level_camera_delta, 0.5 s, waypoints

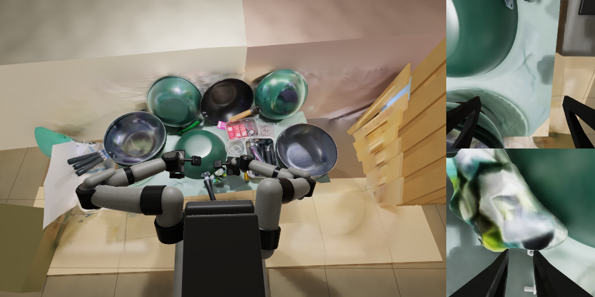R 43 1298 520, -29 96 -1, -6 -1 100, 26. L -200 1120 464, -2 100 3, 4 3 -100, 89. Camera 1313, 1 89 46, 100 -1 0

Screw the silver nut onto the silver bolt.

R521502494499500499501
